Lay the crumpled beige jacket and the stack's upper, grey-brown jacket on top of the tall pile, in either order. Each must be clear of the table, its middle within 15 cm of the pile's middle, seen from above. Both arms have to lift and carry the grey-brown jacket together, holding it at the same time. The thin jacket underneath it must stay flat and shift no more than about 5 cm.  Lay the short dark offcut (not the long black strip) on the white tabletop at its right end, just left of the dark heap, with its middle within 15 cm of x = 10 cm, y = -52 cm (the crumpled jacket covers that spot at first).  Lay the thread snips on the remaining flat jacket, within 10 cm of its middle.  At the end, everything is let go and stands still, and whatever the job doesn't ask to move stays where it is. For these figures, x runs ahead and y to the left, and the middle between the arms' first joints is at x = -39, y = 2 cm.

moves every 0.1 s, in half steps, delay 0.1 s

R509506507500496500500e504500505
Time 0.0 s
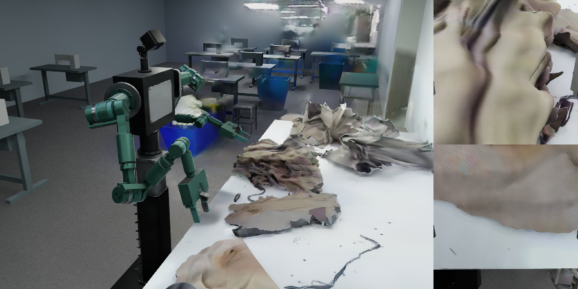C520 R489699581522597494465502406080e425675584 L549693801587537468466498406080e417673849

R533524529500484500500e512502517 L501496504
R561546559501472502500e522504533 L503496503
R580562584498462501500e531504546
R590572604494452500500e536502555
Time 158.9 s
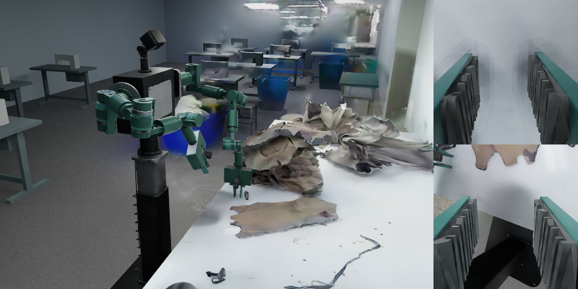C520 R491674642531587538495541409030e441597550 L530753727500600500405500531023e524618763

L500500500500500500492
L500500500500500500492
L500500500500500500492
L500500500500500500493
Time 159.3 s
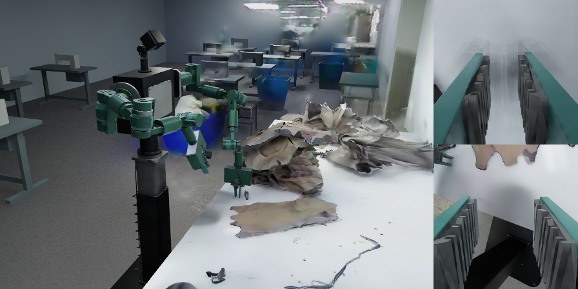C520 R491674642531587538495541409030e441597550 L530753727500600500405500531012e524618763

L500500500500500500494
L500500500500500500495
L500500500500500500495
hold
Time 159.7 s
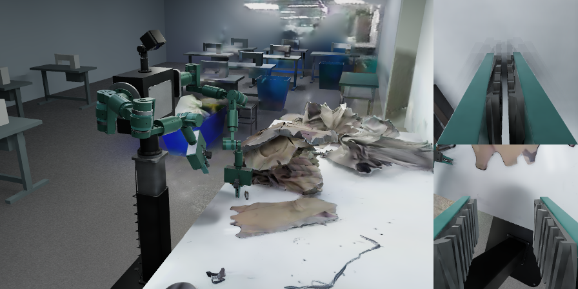C520 R491674642531587538495541409030e441597550 L530753727500600500405500531000e524618763

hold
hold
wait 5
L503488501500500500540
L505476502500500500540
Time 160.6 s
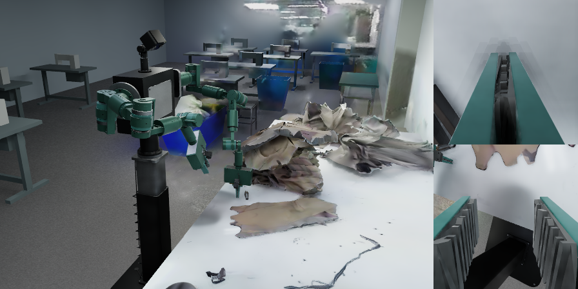C520 R491674642531587538495541409030e441597550 L530753728500600501405500531008e525617763

L506472500500500500537
L506478498500500500526
L511484502500496500514
L519484506500492500500
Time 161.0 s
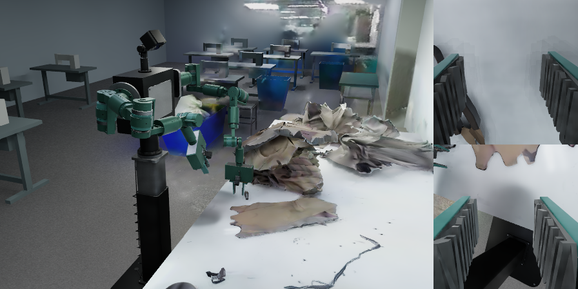C520 R491674642531587538495541409030e441597550 L533747728500600501404500529046e527613764

L522482507500492500500
L522484507500492500500
L524484507500492500500
L522482507500492500500
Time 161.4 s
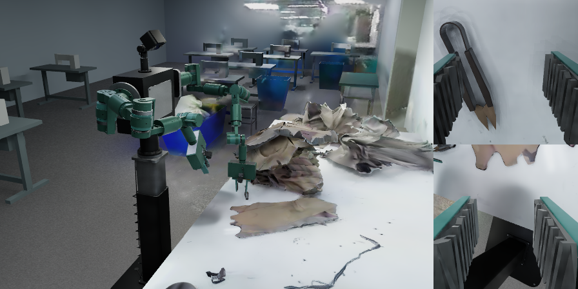C520 R491674642531587538495541409030e441597550 L537744730500600501403500524046e528611766

L514488504
L511494502499496498500
L510496503
L509496501498498501500
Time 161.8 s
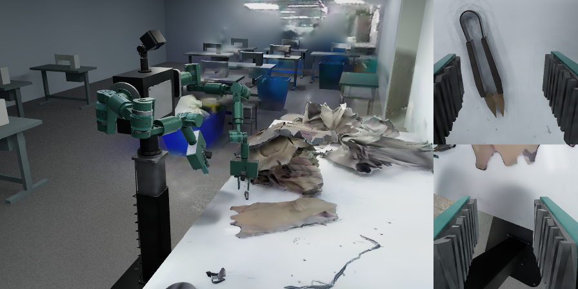C520 R491674642531587538495541409030e441597550 L539742730500600500402500521046e530609768

L507496502500496500500
L507496502
L509496501500496500500
L509496501
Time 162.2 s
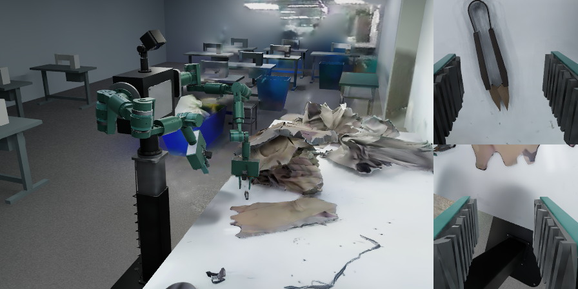C520 R491674642531587538495541409030e441597550 L541742731500600501402500518046e531609769

L510496503
L508496504500496500500
L505498502
hold
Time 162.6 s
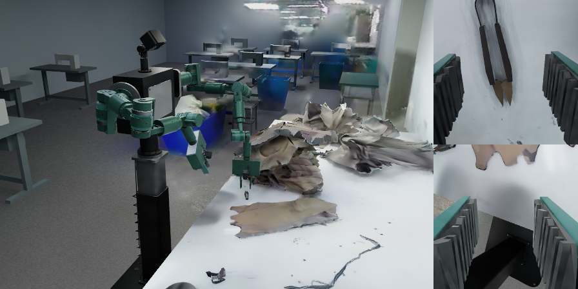C520 R491674642531587538495541409030e441597550 L542741732500600501401500517046e531609769

hold
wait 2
L503510503500492500500
L506518504500486500500
L502520506501486502500
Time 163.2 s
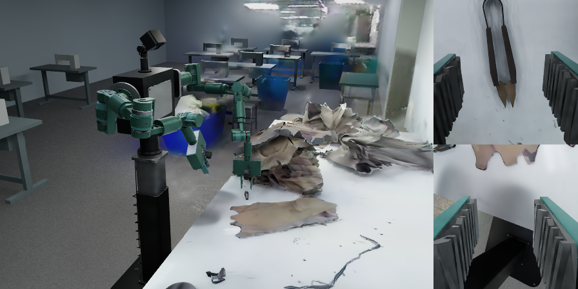C520 R491674642531587538495541409030e441597550 L543743732500600500401500511046e531610769

L502518506500490500500
L501516504500492500500
L501516502500494500500
L501514502500494500500
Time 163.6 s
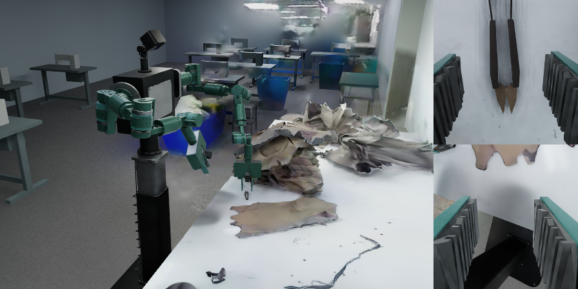C520 R491674642531587538495541409030e441597550 L543746733500600501400500504046e531613770

L501512502
L501512502500496500500
L499510503
L501510502500496500500
